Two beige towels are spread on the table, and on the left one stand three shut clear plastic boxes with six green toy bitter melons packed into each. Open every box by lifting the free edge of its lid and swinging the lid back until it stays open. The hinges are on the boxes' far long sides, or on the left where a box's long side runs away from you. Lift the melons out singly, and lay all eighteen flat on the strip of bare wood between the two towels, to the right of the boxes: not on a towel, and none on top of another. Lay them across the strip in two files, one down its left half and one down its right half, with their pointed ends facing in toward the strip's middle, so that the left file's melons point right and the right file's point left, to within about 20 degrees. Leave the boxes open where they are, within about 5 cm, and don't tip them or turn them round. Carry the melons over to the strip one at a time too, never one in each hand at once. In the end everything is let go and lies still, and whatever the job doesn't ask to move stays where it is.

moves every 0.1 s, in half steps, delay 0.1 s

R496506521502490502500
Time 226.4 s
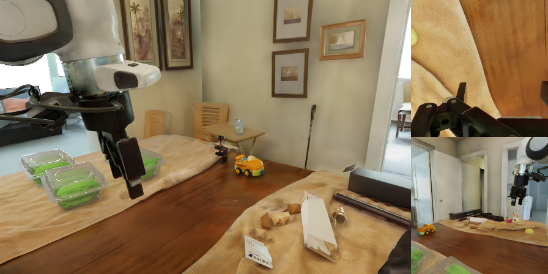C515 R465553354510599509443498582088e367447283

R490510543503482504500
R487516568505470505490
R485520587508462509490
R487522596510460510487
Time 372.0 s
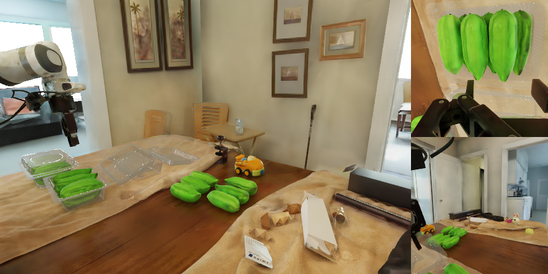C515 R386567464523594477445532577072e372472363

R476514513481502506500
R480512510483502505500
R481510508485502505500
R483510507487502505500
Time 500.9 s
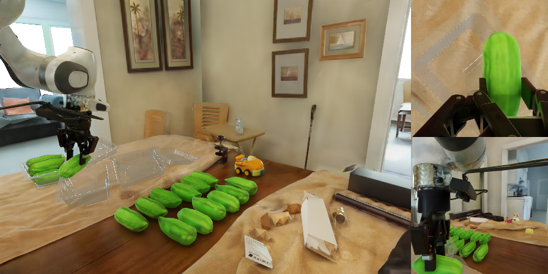C515 R394575448482598498404483523045e396454344

R585496414505458485490
R587496413505458485490
R585496416505460485490
R586496418505458485490
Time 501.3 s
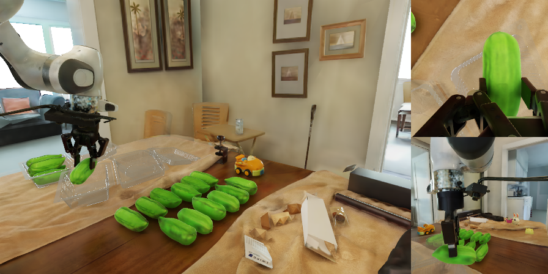C515 R406576438487599495401487505045e397451338

R584496418505458485490
R582496420503458485490
R582496420504458487490
R582494420504458487490
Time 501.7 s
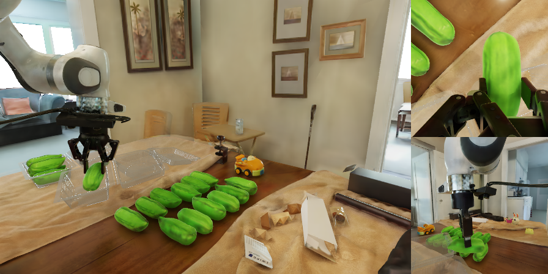C515 R418576428493599492401492488045e398449333

R582494420504458487490
R582494420502458487490
R580496421502456487490
R579496423502456487490
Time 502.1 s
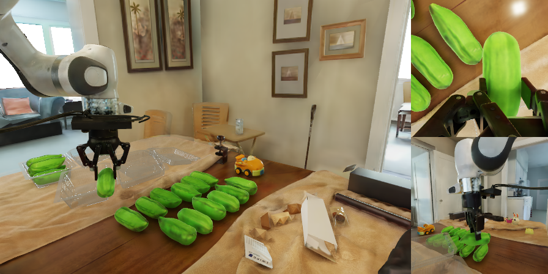C515 R429577419498600490405495470045e398448329

R579496423502456487490
R579494423500458488490
R577494424500458490490
R577496424500458490490
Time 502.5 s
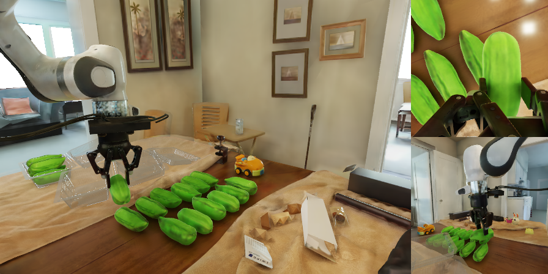C515 R441578409504599488411498454045e399447325

R577498424498456490490
R575500426498458490490
R571510429498458490490
R570518431498460490490
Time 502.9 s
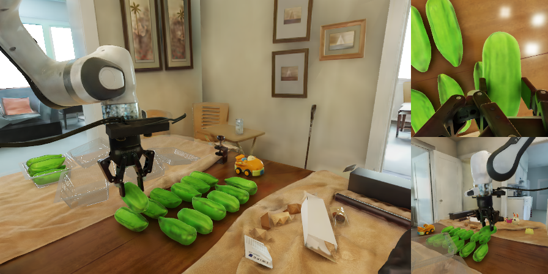C515 R453579399509599486421498439045e400446322

R566526434498462492490
R556544442499468494490
R548558454499472494490
R538566464499476496490
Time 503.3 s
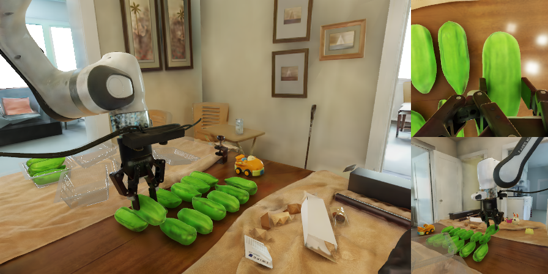C515 R463583390514598485430499428045e403446322

R527558474501480496490
R521552484502486498490
R516544489504488497490
R513538491504490497490
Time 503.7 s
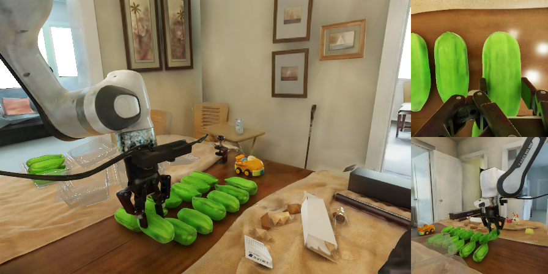C515 R467592387515598485434499425045e407448326

R509526492504490497490
R509522492504492497490
R509518492504492497490
R509516494504492497490
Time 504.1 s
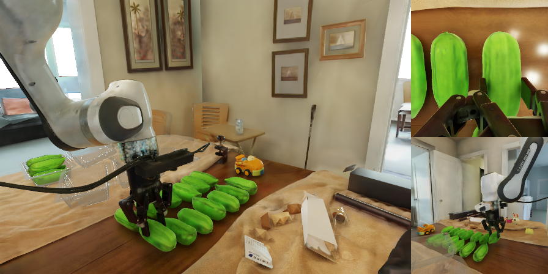C515 R467597386515598485435498424045e409450329

R509518492504492497490
R509518494504492497490
R509520494504494497490
R507514495502494498490
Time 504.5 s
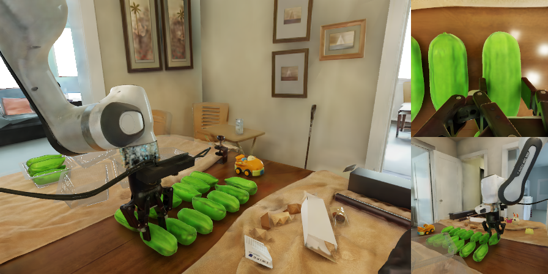C515 R468599386515598485435498424045e410451330

R507508495502494498490
R508502498503494495490
R508498500503494495514
R508498500503494495510
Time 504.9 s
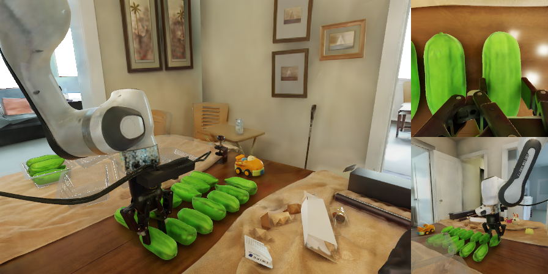C515 R468601385515598485435498424045e411452331

R508498498504494497510
R505498497
hold
R497500496
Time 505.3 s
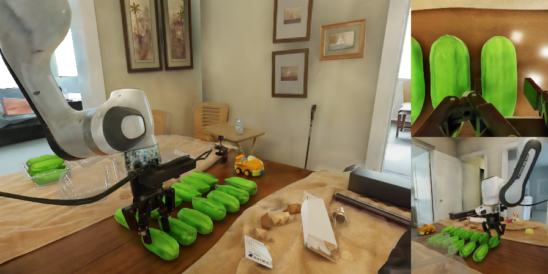C515 R469601385516598486437500423055e411452331

R495500497
R495498497
R498498498
R500496498
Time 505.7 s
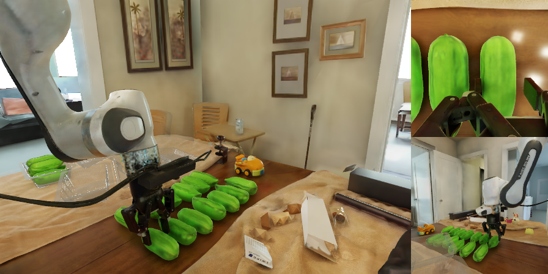C515 R469601385516598487437500422055e411452331

R500496498
R500496498
R500496498
R500496498
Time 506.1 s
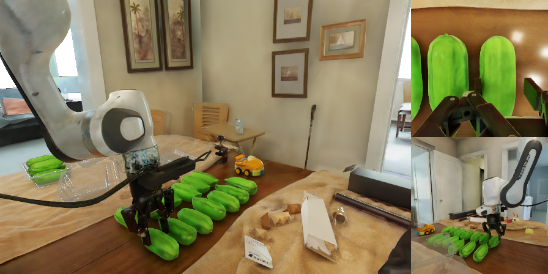C515 R469601385516598487438500422055e411452331

R500496498
hold
hold
hold
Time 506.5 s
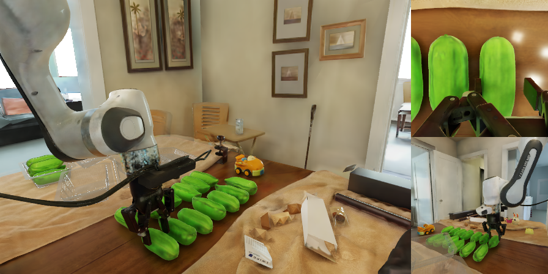C515 R469601385516598487438500422055e411451330

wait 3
R495478505
R491456508
R472424524502508502500
R450398536503514504500
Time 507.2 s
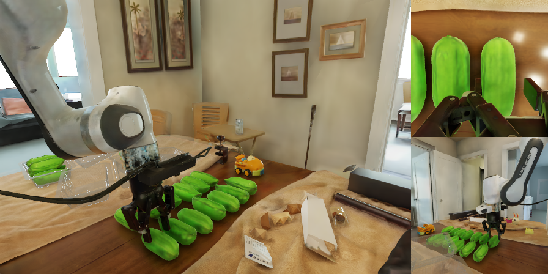C515 R469598385517598488438501422055e410450329

R429410553505522507500
R416432561505526507500
R415458564506532509500
R415480566506536509500
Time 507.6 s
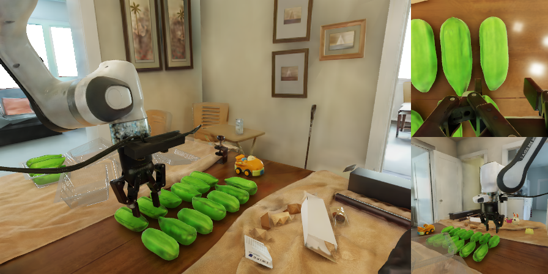C515 R461586392514598490432503427055e403446322

R418492569506538511500
R421496573506538511500
R421498575504540511505
R420498577502540512505
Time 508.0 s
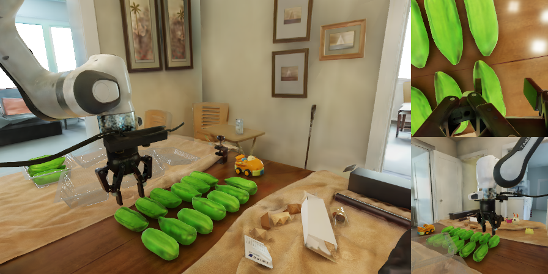C515 R449583401509599493421503439055e400446322

R420502579502540512505
R420504581503540514500
R419506583503540514500
R418508581501540514500
